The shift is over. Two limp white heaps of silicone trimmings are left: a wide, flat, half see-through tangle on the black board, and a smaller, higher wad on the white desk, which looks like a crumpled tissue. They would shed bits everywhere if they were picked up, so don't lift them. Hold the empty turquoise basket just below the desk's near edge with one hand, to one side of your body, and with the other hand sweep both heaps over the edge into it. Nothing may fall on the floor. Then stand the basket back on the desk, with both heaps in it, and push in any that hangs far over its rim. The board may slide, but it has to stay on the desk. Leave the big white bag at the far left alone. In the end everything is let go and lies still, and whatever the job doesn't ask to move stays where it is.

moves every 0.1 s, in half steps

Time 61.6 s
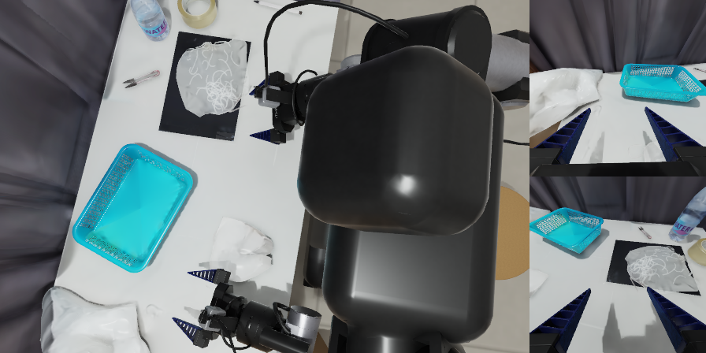C581 R492740324419559500499498600104e609676325 L453739217408527527529502596104e576690181

R487500512500500496500 L503498512500510500495
R474502521499502494500 L507498523498518498495
R443498547501504488500 L517494552498540496483
R423502566500506482500 L523492576497558494486
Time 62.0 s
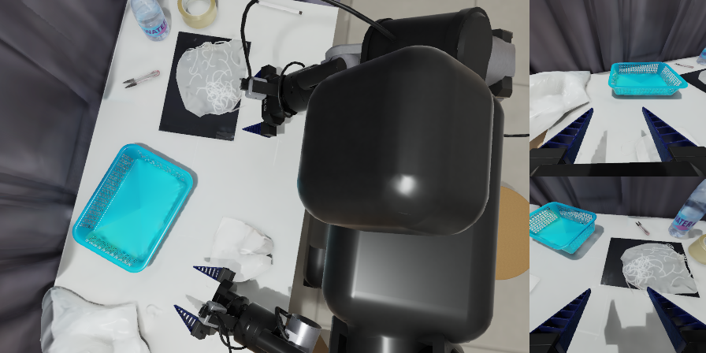C581 R485741331425566501501500600104e600682331 L455738224416529545548502588091e567686169

R403496580502504482492 L526490583494566497477
R401500583499504478492 L529490587495568495483
R400500585499506478492 L531494587495570495475
R402500587501508478500 L529494585493570495483
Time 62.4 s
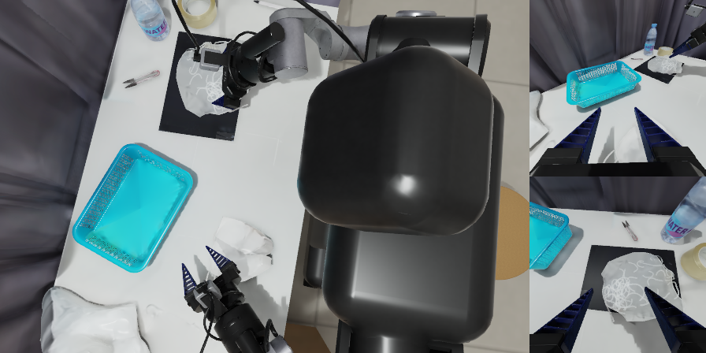C581 R469742344435576502504501600095e576692347 L461736240443533575580502560065e539674147

R401504583501508478494 L526498583493570495476
R401508579499506476500 L522500580494564497484
R441506548498504486500 L512504547494544499491
R442522533501504490500 L510506565490518501490
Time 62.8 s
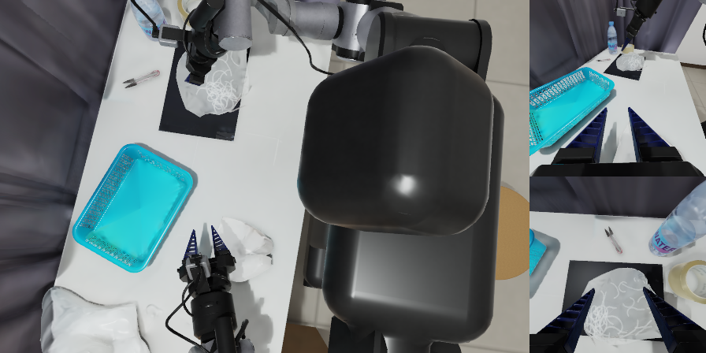C581 R450744359448585504508500600090e547690355 L465736256479538590597500523040e504662152

R425546531498502484500 L521510602488504499491
R419548526498500486500 L531498637492504497486
R435548516499500490500 L520502633492504499491
R460538505499500492500 L518506633492504499487
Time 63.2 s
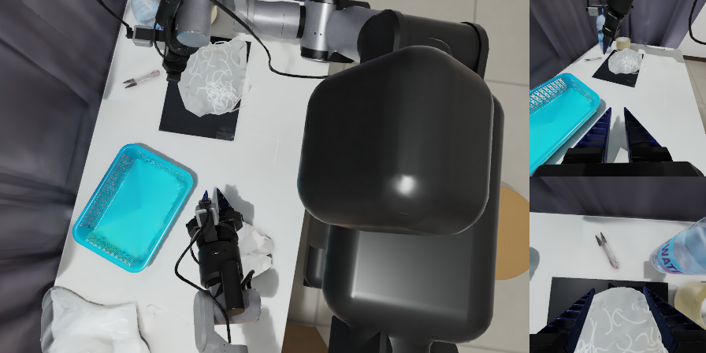C581 R437753363455589504508500600090e530687353 L470739281482546587598500520024e497672165

R476522505 L518510631490502497491
R490510503 L516510629490502497487
R498504500 L516510629490502499492
L512528617488502499487
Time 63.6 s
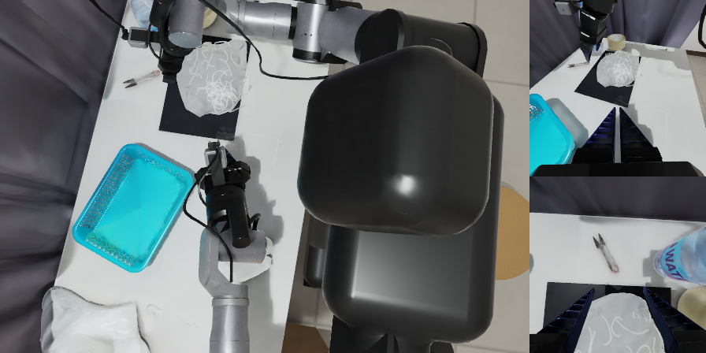C581 R435755364456590504508500600090e526686352 L474741305484552584598500519009e492681184

L511542609488500497491
L506566564488500499500
L501578528490500499500
L496578500492498499500
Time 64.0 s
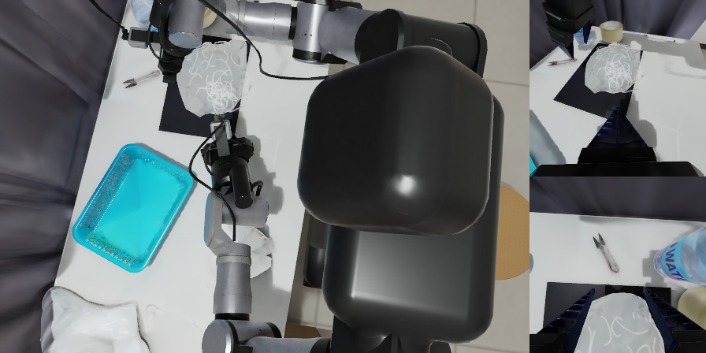C581 R435755364456590504508500600090e526686352 L476753320485558580598501518000e492687203

L500562500496500499500
L500544496
L498528498
L500512500
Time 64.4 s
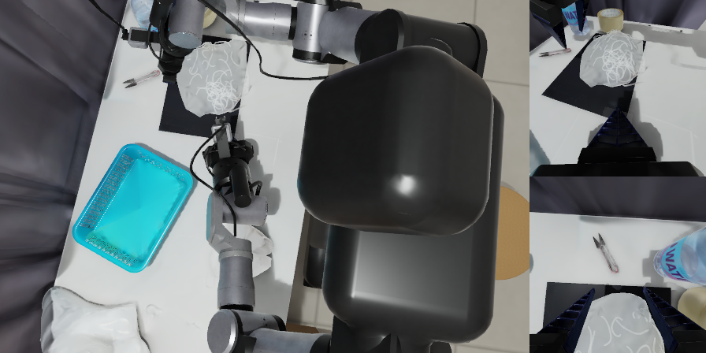C581 R435755364456590504508500600090e526686352 L475761320485559579598500518000e494688206

L502506500
hold
hold
L502504500
L502512500
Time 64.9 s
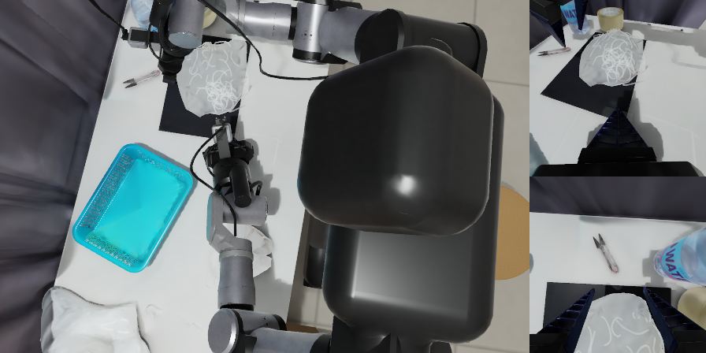C581 R435755364456590504508500600090e526686352 L475762320485559579598500518000e494688207

L502510500
L500508498
L500506500
L500508500
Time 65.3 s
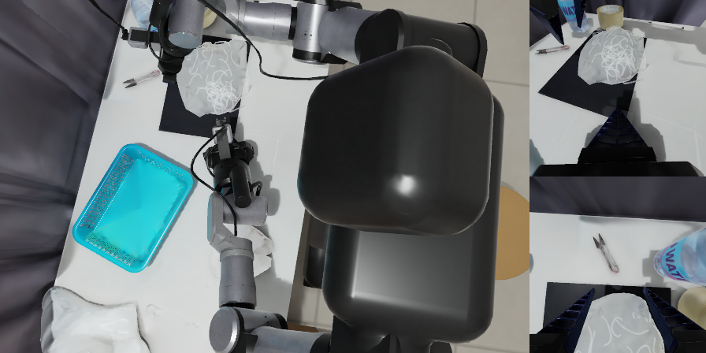C581 R435755364456590504508500600090e526686352 L475763320485560579598500518000e495689207

L502508500
L500506500
L500506500
L500504500
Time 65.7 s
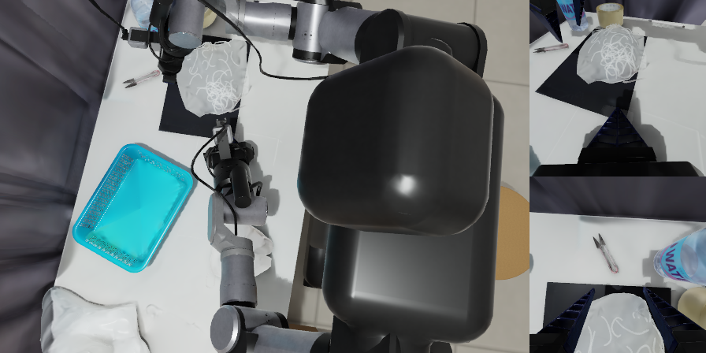C581 R435755364456590504508500600090e526686352 L475764320485560579598500518000e495689208

L500504500
L500504500
L502506500e493494495
L502508498e493494495
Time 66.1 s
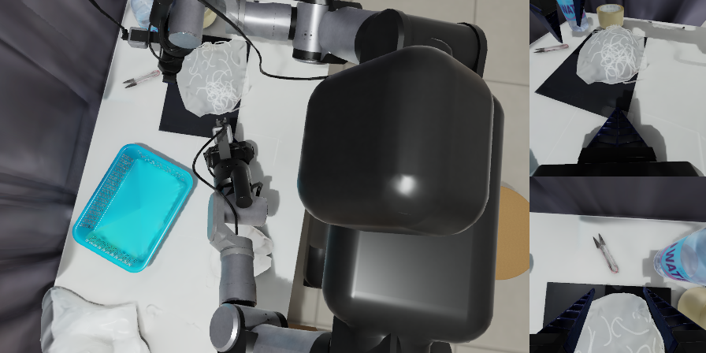C581 R435755364456590504508500600090e526686352 L475764320485559579598500518000e495689208

L501506496
R498510500 L500506496
R498520500 L500506496
R522536497500502496500 L500506496
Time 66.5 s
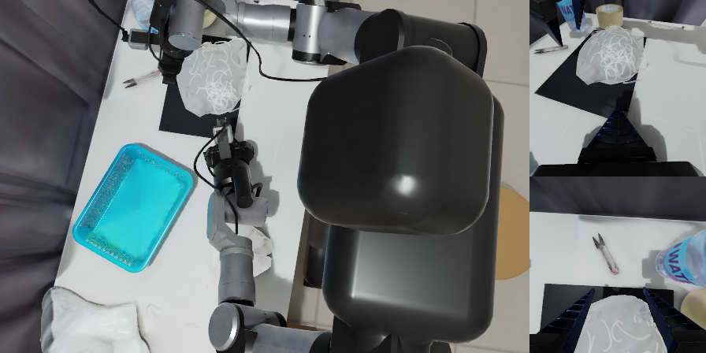C581 R434757364455589504508500600090e526686352 L475764320485559579598501518000e494688208

R542542495501502494500 L500506496
R573532491501500492500 L500504496
R593512485499498492500 L500504496
R603502485499496492500 L500504496
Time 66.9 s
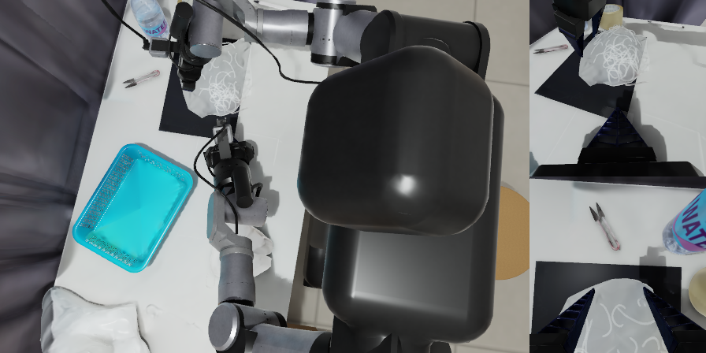C581 R449762361460591504508499600090e538690353 L475764320485559579598500518000e494688208

R605502483499496492500 L500504496
R607502485499496492500 L501504496
R607502483499496492500 L500504496
R607502485499496494500 L500504496
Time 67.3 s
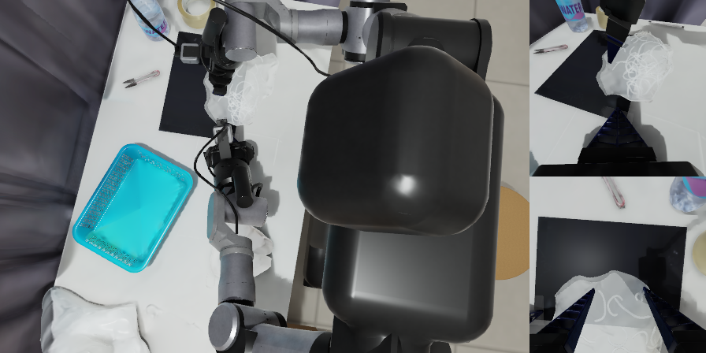C581 R469762358464593502505499600090e555691354 L475764320485559579598501518000e494688208

R607502483499494494500 L500504496
R607502485499496492500 L500504496
R605502483499496492500 L500504496
R589502487499496494500 L500504496
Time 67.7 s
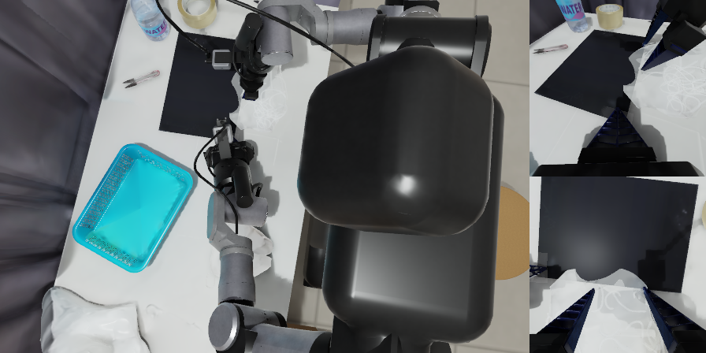C581 R486762355467594501502499600090e570689354 L475764320485559579598500518000e494688208

R573504489499496494500 L500504496
R550502494 L500504496
R534502496 L500504496
R518502498 L500504496
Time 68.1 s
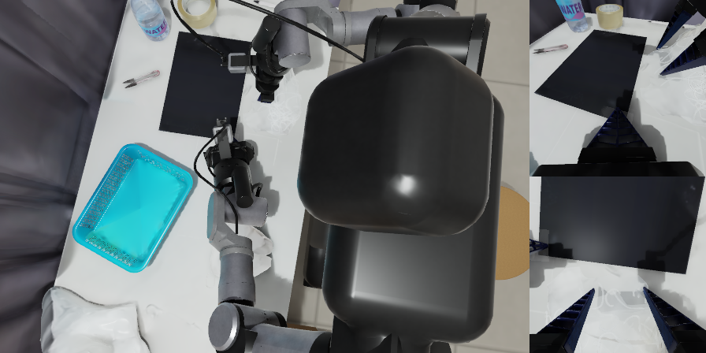C581 R497762353468595500500500600090e579686354 L475764320485559579598500518000e494688208

R510502501 L500504496
R506502501 L500502496
R506502501 L500502496
R506502501 L500502496
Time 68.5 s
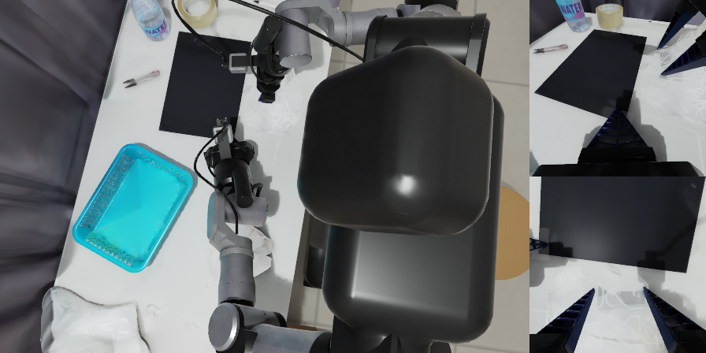C581 R497762353469595500500500600090e580686353 L476764320485559579598500518000e494688208

R504502501 L500502496
R504502501 L500504498
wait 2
L500502498
L500500498
R496484502 L500482496498500500514
R492470503 L497464494498500500506
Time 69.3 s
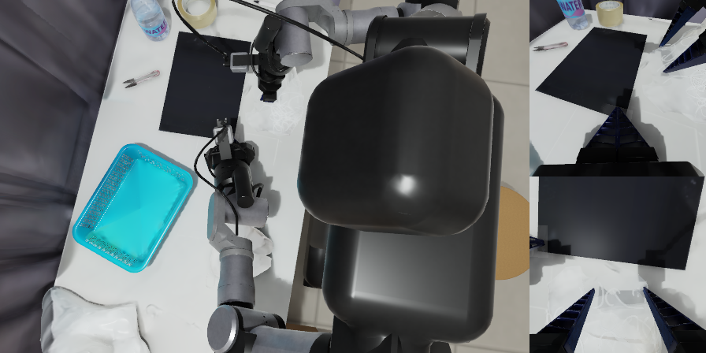C581 R498761353470595500500500600090e579685355 L476764319485561578598500518005e493687206

R476436499500496502500 L495414495502500500506
R465412496500492502500 L498376496
R463412491501470506500 L484372472501510508508
R470428486499450508500 L473388447498516514507
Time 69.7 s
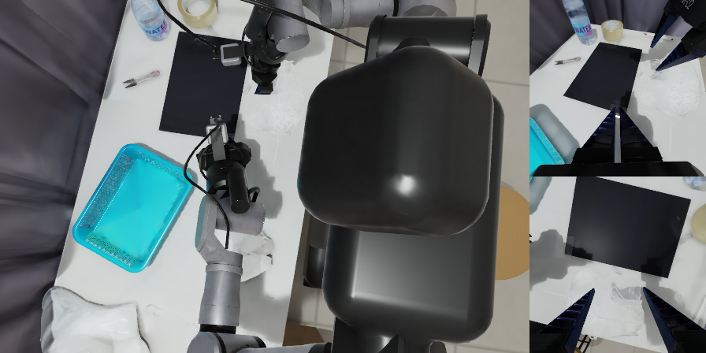C581 R494746352470595495485500599090e575682361 L473744312486562577599503516011e485677197

R478446487499452506500 L451434411493524521511
R478454489501462506500 L451470397493532523508
R485468490500474504500 L437490383489530526511e470390437
R489478493500484504500 L441490384489530526508e477384457
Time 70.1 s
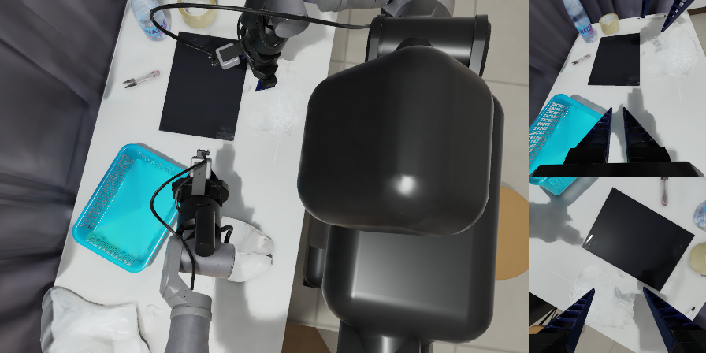C581 R491738350470594487461500592090e572677367 L462739290492566575598519495024e477655184

R494488497500494502500 L440490387489530526511
R494494497 L433492383487530528508
R496496497 L431492380487530528511
R496498497 L435494379487532526508
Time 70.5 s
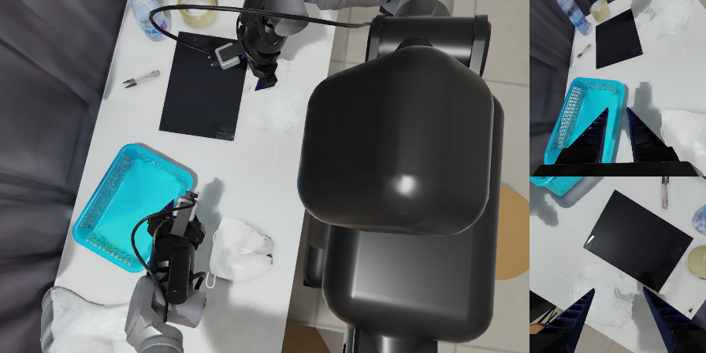C581 R491738350469594487460500592090e572676367 L451738269493570571591533476038e474636182

R496498499 L435498367485536526511e527488438
R496498499 L423506336480540531507e530494432
L427518336481530523507e530512436
L434528355485516512500e528528448
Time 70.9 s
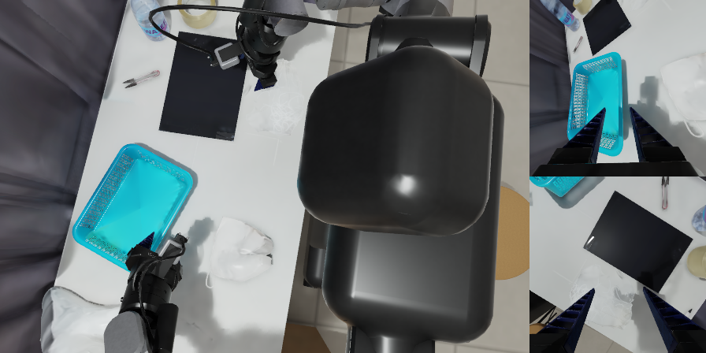C581 R490737350469594487460500592090e572676367 L442738250497574568580542458047e478635173

L458520421494502503500
L483506478
L493500495
L498498502e503508494
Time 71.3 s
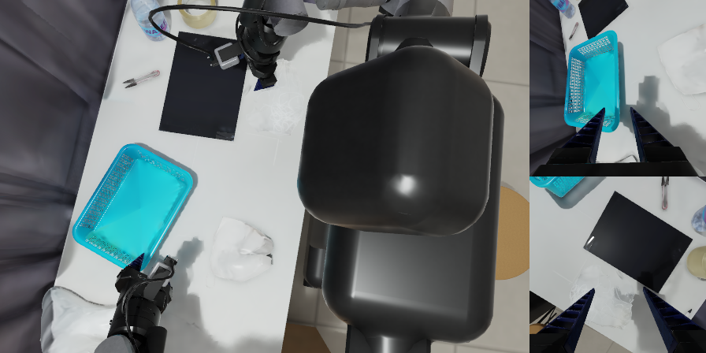C581 R490737350469594487460499592090e572676367 L436742238496576565580542456049e480639170

L501494508e503506496
L501494506
L501494506
L501494506
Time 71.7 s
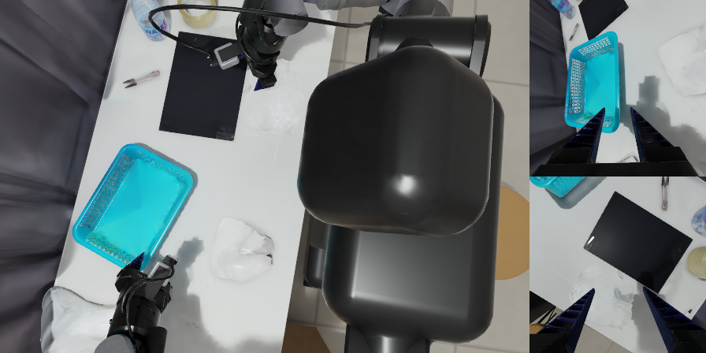C581 R490737350469594487460499592090e572676367 L436742238496576565580542457049e480640169

L501496506
L500498504
hold
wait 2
L501508508
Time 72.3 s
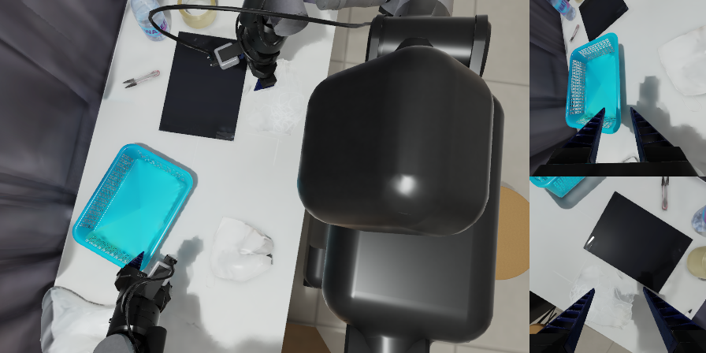C581 R490737350469594487460499592090e572676367 L436742239496575566579542456049e480641170

L500514514
L497532529500500502495
L493546541500500502495e493552525
L496554549500500500491e494562533
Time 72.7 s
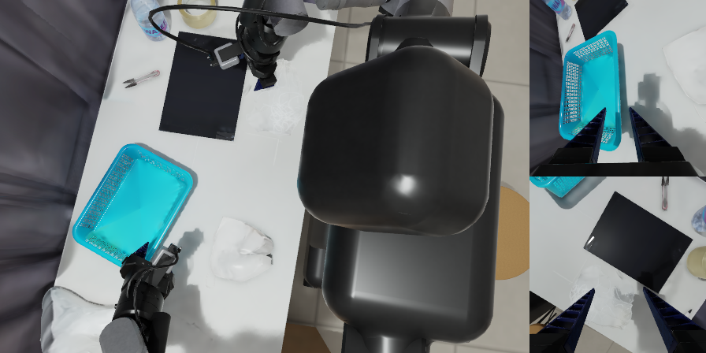C581 R490737350469594487460499592090e572676367 L436749245497575566579542455044e479647174

L492552547502498500494
L492546537500498500493
L494538529
L494524519
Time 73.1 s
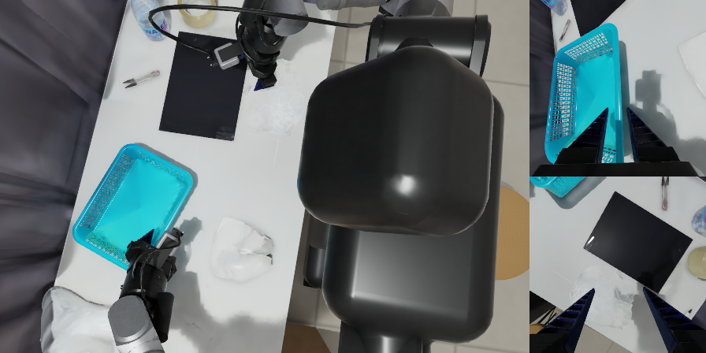C581 R490737350469594487460499592090e572676367 L435757253497575566579542456037e478655181

L496516513
L495508505500498500464
L498502502502500500464
L498500500500500500478
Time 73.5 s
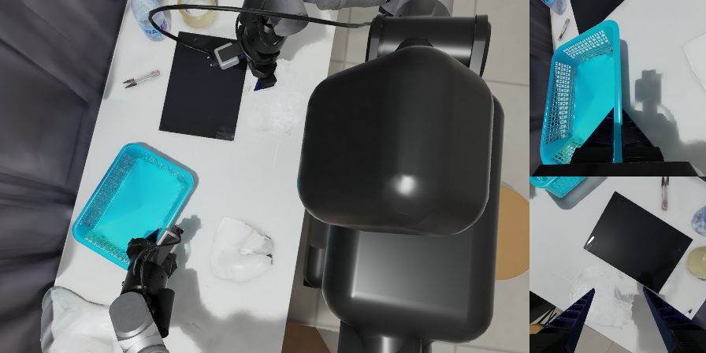C581 R490737350469594487460499592090e572676367 L435759254497575566579542456012e478657182

L498500500500500500489
L498500500500500500489
L498500500500500500489
hold
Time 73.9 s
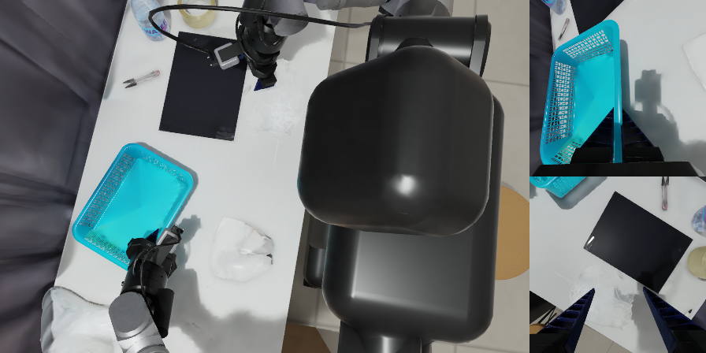C581 R490737350469594487460500592090e572676367 L435759254497575566579542456012e478657182

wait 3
L500488500
L500478500
L519452490500498502490
L540436481
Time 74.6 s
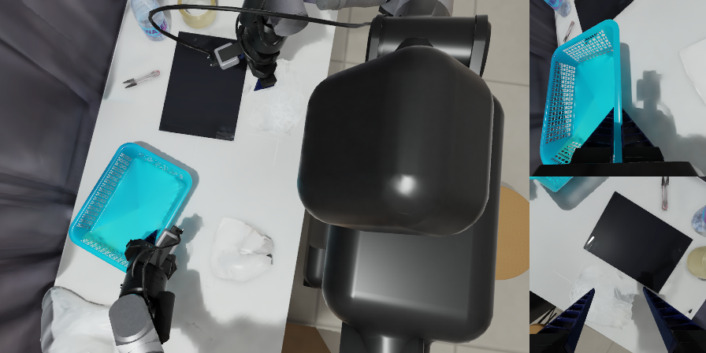C581 R490737350469594487460500592090e572676367 L436752252495575566580543457012e478651177

L577434468500496500490
L602442459500494498490
L616458445500494498490e550440417
L614468442502494498490e561454420
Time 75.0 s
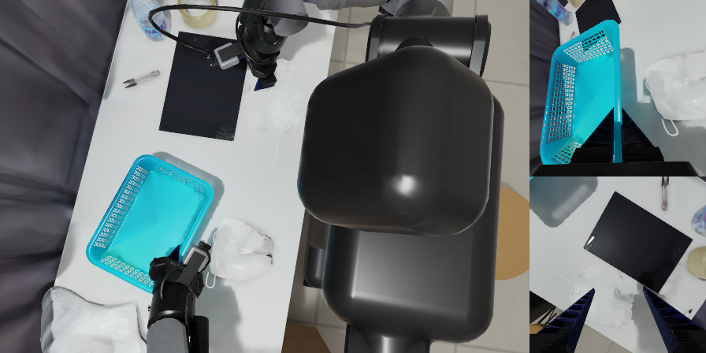C581 R490737350469594487460500592090e572676367 L454741242491575565581543461012e486636162

L613484434502492498490
L612494426502492498490
L611498422502492498490
L605498423500490500490
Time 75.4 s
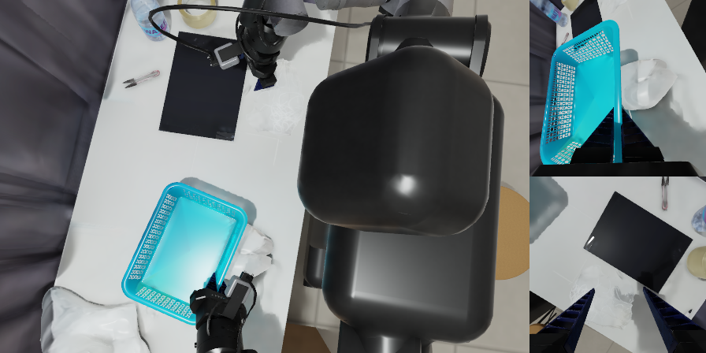C581 R490737350469594487460500592090e572676367 L473740229488575565583543465012e500632149

L604496427500490500490
L584496445502492498490
L568498449e589490469
L585498435500494500490e617486469
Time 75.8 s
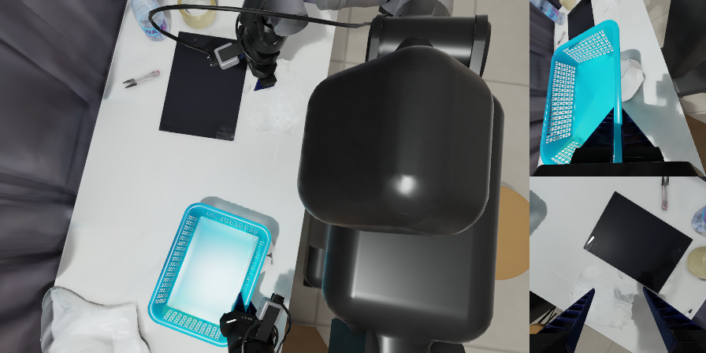C581 R490737350469594487460500592090e572676367 L490740218485575565585543470012e520632139

L609500418500490500490e652480475
L637500401498488500490e689468483
L662500373494484501490e724450499
R498500484498492500500 L682502341486478502490e746424520
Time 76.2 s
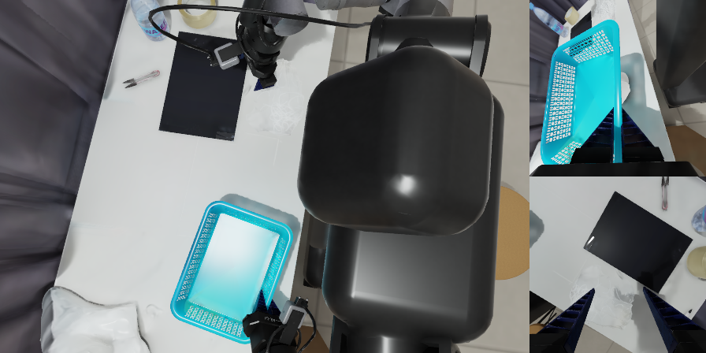C581 R490737349469594486459500591090e571676367 L503740219486569571586545474012e538636137

R496500470498484500500 L699506318480476502490e753402545
R488500437498468502500 L713510317476474501490e742396569
R483498409496456502500 L719512334476476499490e712400589
R483498393496448502500 L711518377482482498490e669432592
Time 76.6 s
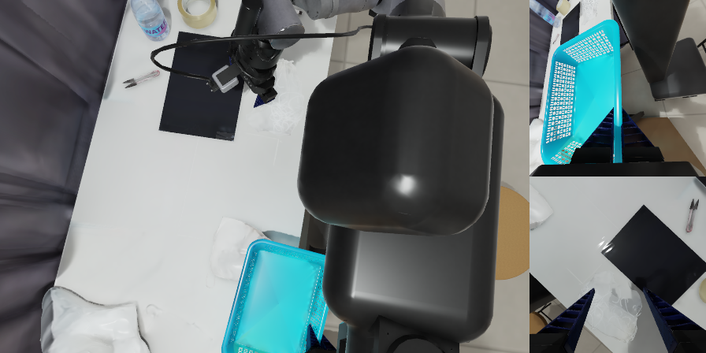C581 R488737335472593477438501579090e565678367 L534743198478573565587545480012e572630145

R483498393496446502500 L677526432490488497490e619478582
R482500389496446502500 L634544473498492496490
R483500391496448500500 L615554486500494498490
R483500391496446500500 L580572492
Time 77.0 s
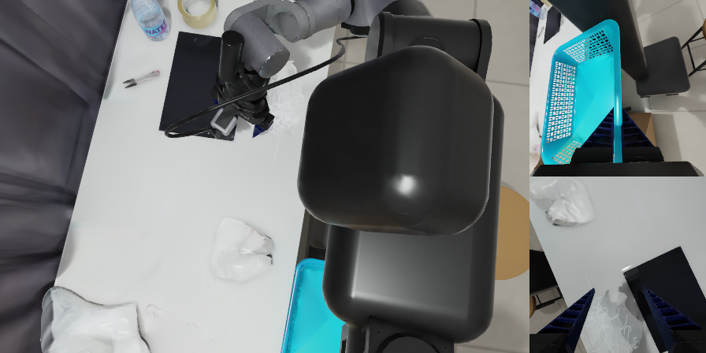C581 R484737313482592466413502549090e549682365 L561752191475575561589543483012e590633158

R481500392496446502500e407506477 L548586496
R481500392496446502500e406502471 L514592500
R481500394496446502500 L508594503
R483500393496448500500 L500594504
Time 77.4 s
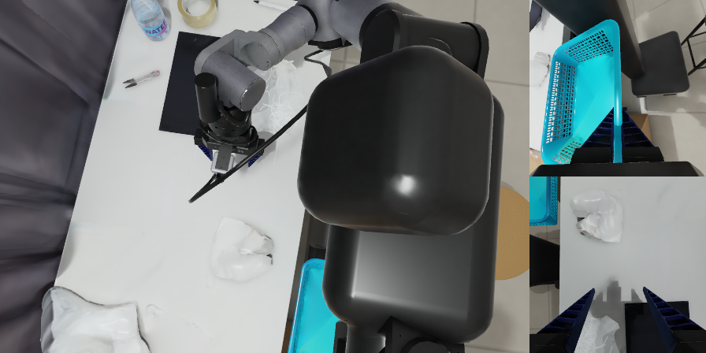C581 R481737293494591459401501517090e533683359 L565768190475575561589543484012e591649161

R483500393496448500500 L502596504
R484510401496452502500 L480566504
R485520407498458502500e424488441 L461536507
R489538429500478500500e450492452 L458512505
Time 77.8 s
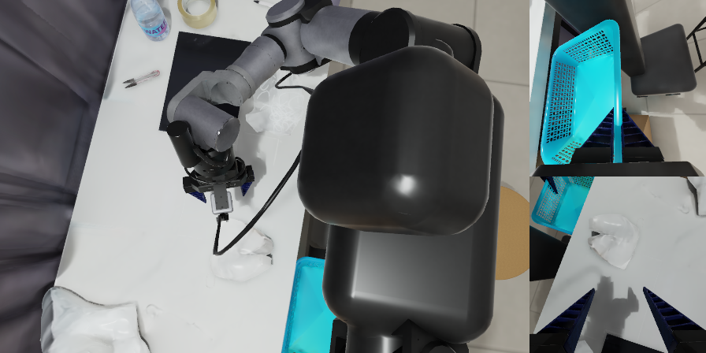C581 R477740270508590456402500481090e516684345 L560782191475575561589543484012e587663162

R490550449502494500500 L463502509
R496544470 L477498507
R498528480 L485498506
R497512492 L494498501
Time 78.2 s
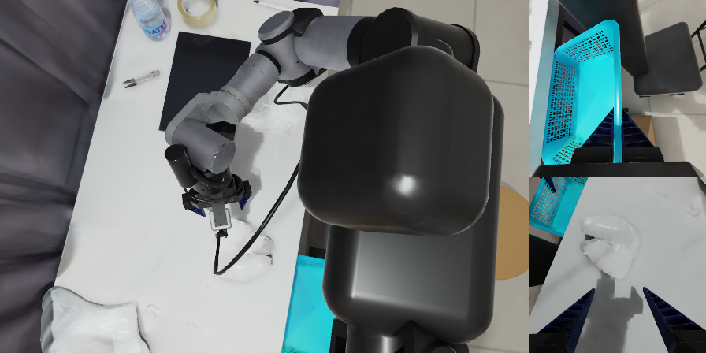C581 R476747264509590457402500480090e513685340 L555782192475575561589543484012e585663161

R500504498 L498500500
hold
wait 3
R500510500
R500520500
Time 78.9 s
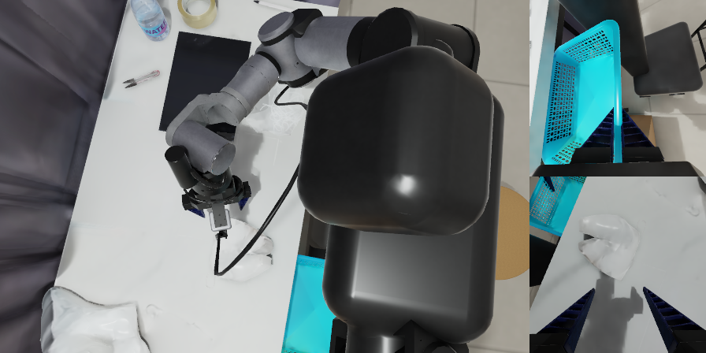C581 R476748264509590457402500480090e514685339 L555782192475575561589543484012e585663161

R502546500
R502564500
R513566488
R517560474e500506482
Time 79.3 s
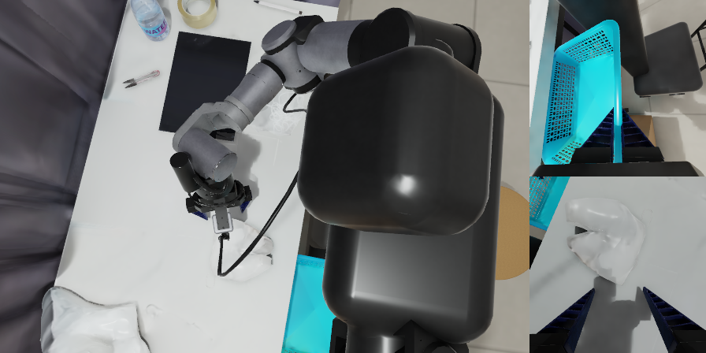C581 R476760262508590457402499480090e515688336 L555782192475575561589543484012e585663161

R527534442496496499500e491504473
R533512423494494497500
R533498409485490496500
R531500411481486494500
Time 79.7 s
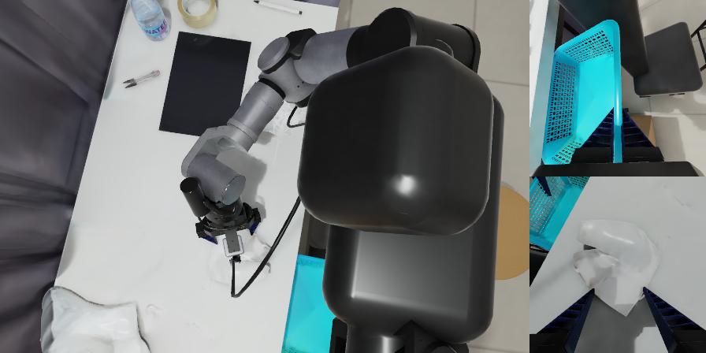C581 R482762248512587452403500475090e514689330 L555782192475575561589543484012e585663161

R536500415481484494500e481496464
R542500414479484493500e480492466
R547502424481484492500
R553504425481484490500
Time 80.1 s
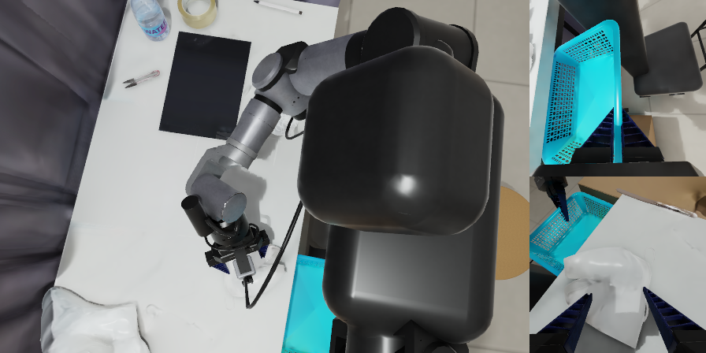C581 R491762229523577441407499463090e511689322 L555782192475575561589543484012e585663161

R564502428481484490500
R568504433483486490500e439448479
R569508453494486497500
R574512465500488500500
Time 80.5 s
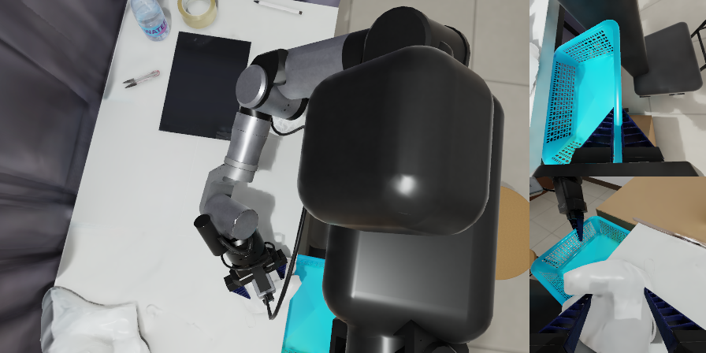C581 R504762216532569436411500455090e505684316 L555782192475575561589543484012e585663161

R588504459
R598500462
R595500466
R587500469
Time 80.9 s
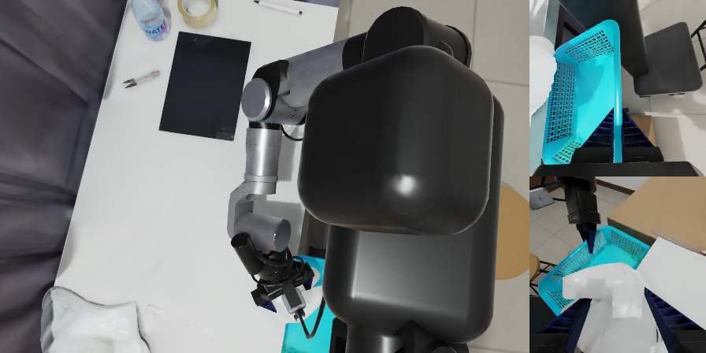C581 R521762208533569436411500454090e508686313 L555782192475575561589543484012e585663161

R564500478
R543498487
R520500496
R512500499
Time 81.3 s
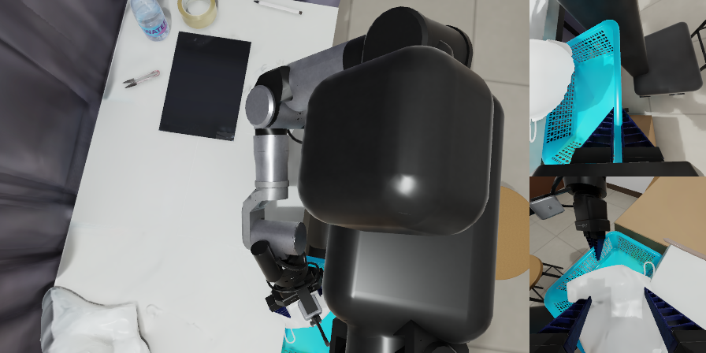C581 R528762206533569436411500454090e509688311 L555782192475575561589543484012e585663161

R504500500
hold
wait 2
R512500499
R522500495
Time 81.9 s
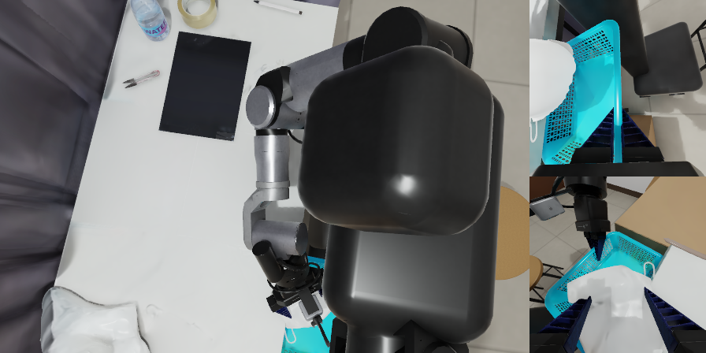C581 R529762205533569436411500454090e510688311 L555782192475575561589543484012e585663161

R533500494500498500508
R541500491500498500508
R533500492500500500511
R522498495500500500507
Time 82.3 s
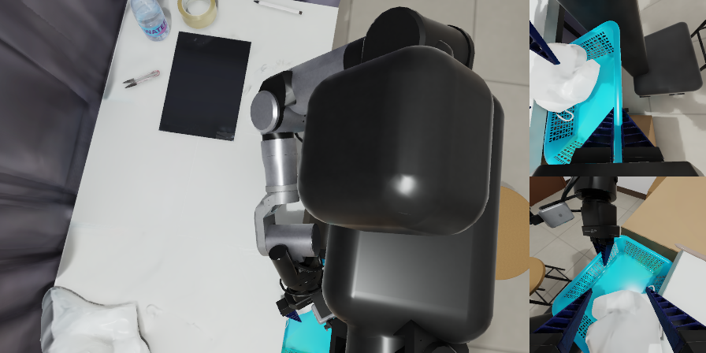C581 R536762204534569436411500454101e512689310 L555782192475575561589543483012e585663161

R508500499
hold
hold
hold
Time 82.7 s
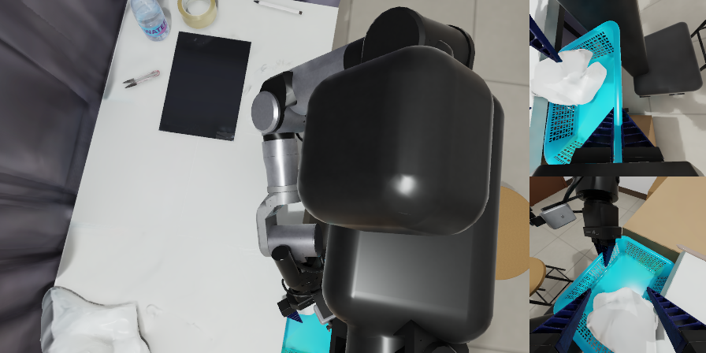C581 R536762204534569436411500453103e512690309 L555782192475575561589543483012e585663161

hold
hold
hold
hold
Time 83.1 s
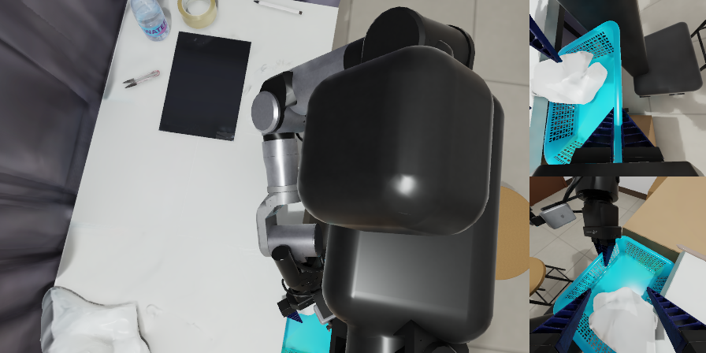C581 R536762204534569436412500453103e512690309 L555782192475575561589543483012e585663161

hold
hold
hold
hold
